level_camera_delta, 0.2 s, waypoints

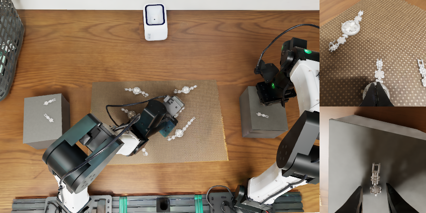R 365 792 325, 0 100 -2, 98 0 22, 22. L 76 874 313, 59 59 54, 68 -1 -73, 1. Camera 903, 3 93 36, 100 -3 0

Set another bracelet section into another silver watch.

R499502499501500500501
